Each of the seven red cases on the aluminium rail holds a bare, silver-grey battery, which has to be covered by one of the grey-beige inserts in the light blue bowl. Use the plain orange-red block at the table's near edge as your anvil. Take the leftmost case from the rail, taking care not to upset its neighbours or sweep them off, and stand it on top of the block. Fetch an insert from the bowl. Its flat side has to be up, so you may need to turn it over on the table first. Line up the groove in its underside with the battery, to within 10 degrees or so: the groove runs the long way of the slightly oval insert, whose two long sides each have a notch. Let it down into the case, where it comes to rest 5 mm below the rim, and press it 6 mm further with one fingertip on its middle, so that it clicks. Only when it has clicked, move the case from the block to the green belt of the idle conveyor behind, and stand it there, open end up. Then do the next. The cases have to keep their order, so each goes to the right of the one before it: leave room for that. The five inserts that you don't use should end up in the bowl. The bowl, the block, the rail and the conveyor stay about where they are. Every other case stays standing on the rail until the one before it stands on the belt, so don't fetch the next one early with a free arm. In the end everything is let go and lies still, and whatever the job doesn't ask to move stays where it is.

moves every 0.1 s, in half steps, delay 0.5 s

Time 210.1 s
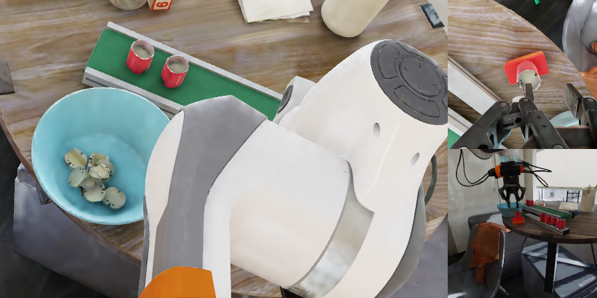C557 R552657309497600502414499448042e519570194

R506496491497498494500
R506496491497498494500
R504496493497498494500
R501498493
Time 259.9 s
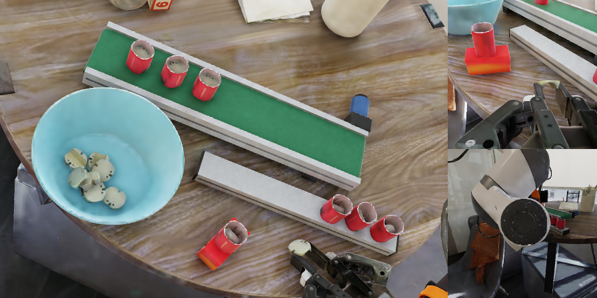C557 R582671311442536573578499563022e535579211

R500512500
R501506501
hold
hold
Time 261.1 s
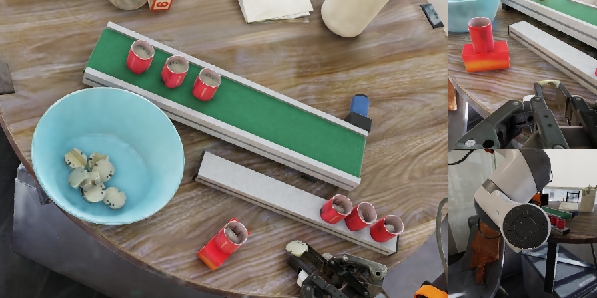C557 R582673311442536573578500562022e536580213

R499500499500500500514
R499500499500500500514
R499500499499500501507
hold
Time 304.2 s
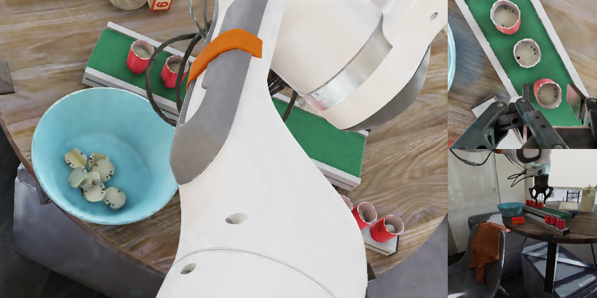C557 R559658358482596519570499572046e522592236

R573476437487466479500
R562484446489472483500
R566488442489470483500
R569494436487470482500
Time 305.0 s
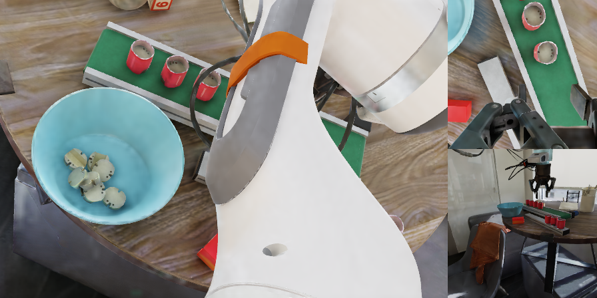C557 R569648349486598515557496582055e524589232

R559508432487474487500
R559512432487474487500
R546508447489480489500
R545512452490482490500
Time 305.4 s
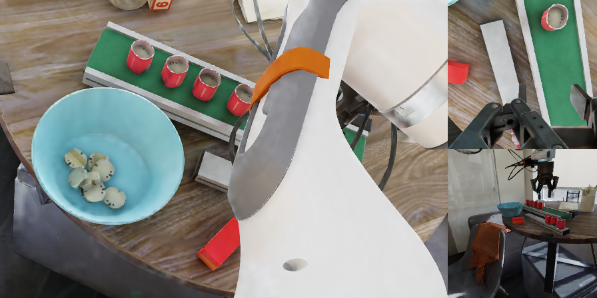C557 R578649341492599510544495589055e525588230

R545514457493482490500
R538512464493486490500
R538514467494488492500
R535514470496490493500
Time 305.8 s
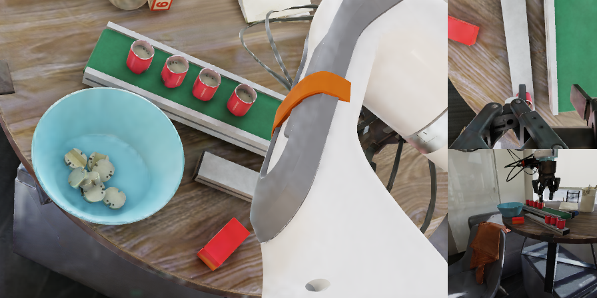C557 R585650333495600504534497594055e526586227

R532510473496492493500
R530512476496494493500
R527512479496496493500
R524510481496496493500
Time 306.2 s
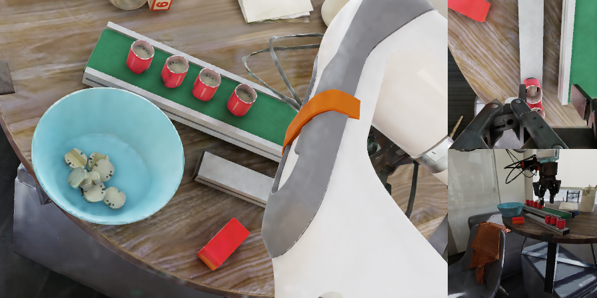C557 R589653329497600502528499596055e526585226

R523512483497496494500
R520512486497496494500
R518512487497496494500
R518510487496496496500
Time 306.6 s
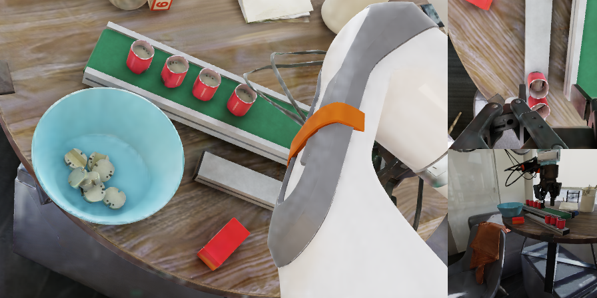C557 R591655327498600502526499596055e526585225

R517504489496496496500
R516500490497496494500
R517498491497496494500
R516496493497498494500
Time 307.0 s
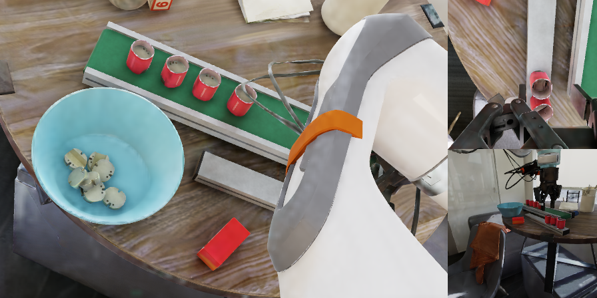C557 R592658326498600502526499597055e526584225

R514496491497498494500
R516494493497498494500
R513496493497498494500
R511496494
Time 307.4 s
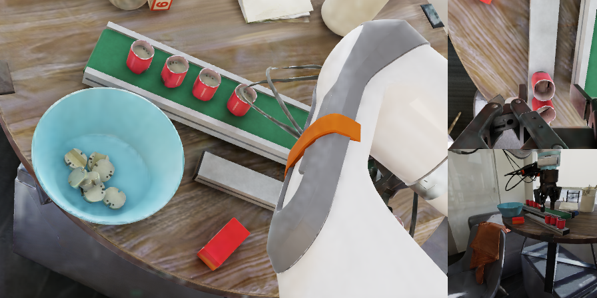C557 R592659326498600501526499597055e526584225

R507498496
hold
hold
hold
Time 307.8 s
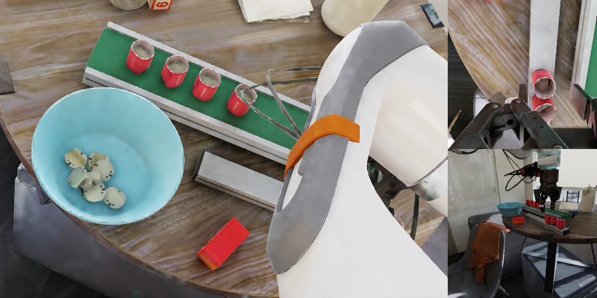C557 R593659325499600501525500597055e526584225

hold
R497506503
R499514504
R497524506
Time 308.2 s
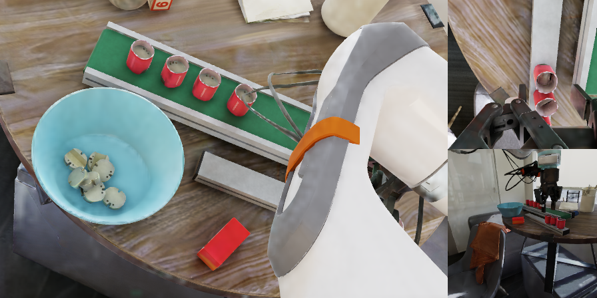C557 R594658325500600500525500597055e526584225

R499532504
R499530504
R499528504
R497526506
R499524507
R499524507
R499524507
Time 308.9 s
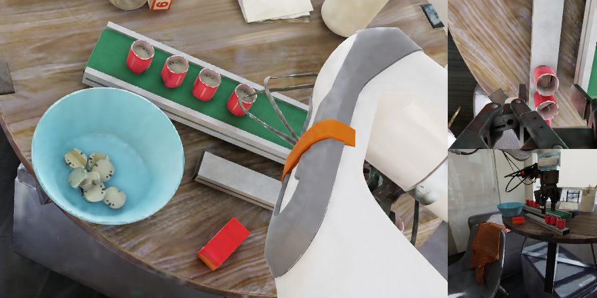C557 R594661325501600500525500597055e526584225

R499524507
R499524507
R500518508
R500514508
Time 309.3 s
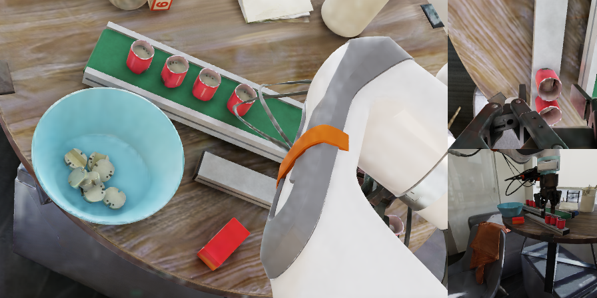C557 R594663324501600500525500597055e526584225

R500510508
R500510508
R500510508
R500510508
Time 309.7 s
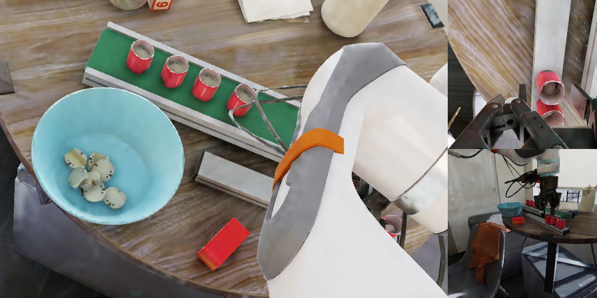C557 R594665324501600500525500597055e526584225

R500508508
R499506507
R499502507
R499500507
R499498507
R500496506
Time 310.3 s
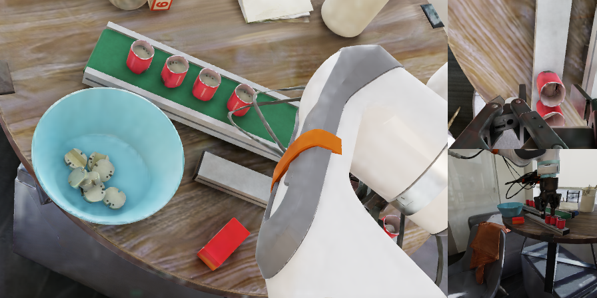C557 R594666324501600500524500597055e526585225

R499496504
R500498503
hold
hold
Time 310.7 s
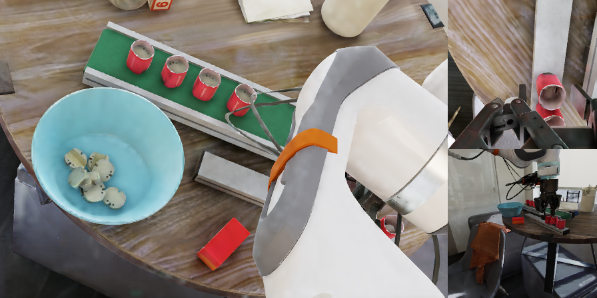C557 R594667325501600499524500597055e526585226

hold
hold
hold
hold
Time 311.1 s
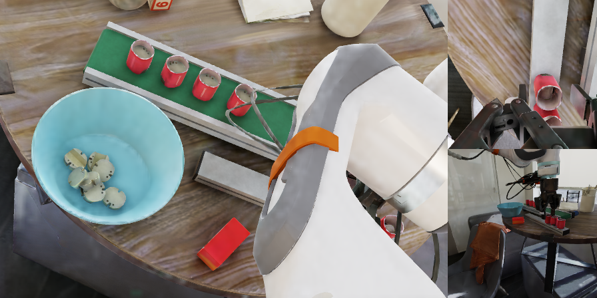C557 R594667326501600500524499597055e526585226

hold
R499500499499500501460
R500500497499500501460
R500500497499500501460
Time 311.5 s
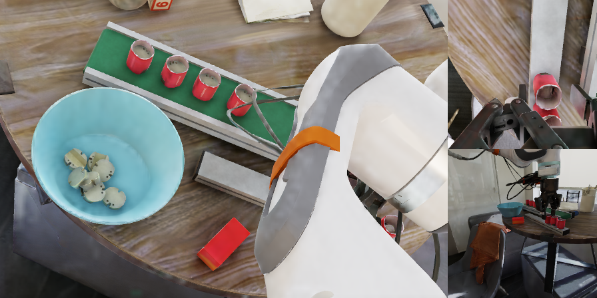C557 R594667326501600500525499597055e526585226

R500500497499500501460
R499500499500498500468
R499500499500498500473
R500500500500498500473
R500500500500500500473
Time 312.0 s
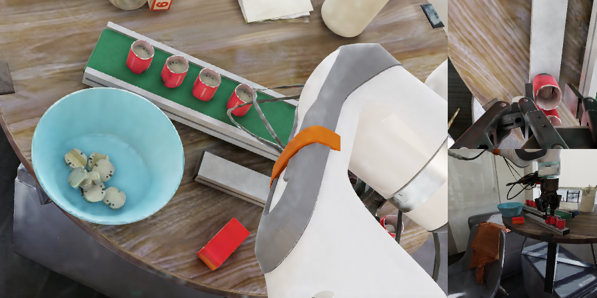C557 R594667326500600500525500597032e526585226

hold
hold
hold
hold
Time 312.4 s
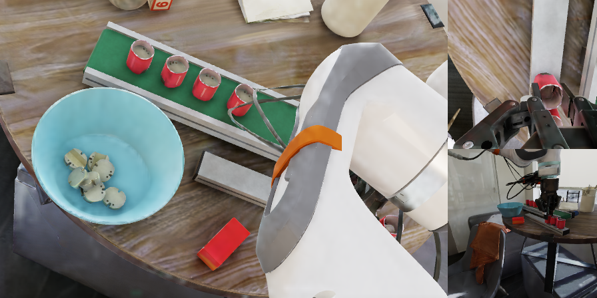C557 R594667325500600500524500597027e526585226

R500492500
R500484500
R500470500
R500460500
R487458493
R476460487
R449466475
R425468465
R429476461
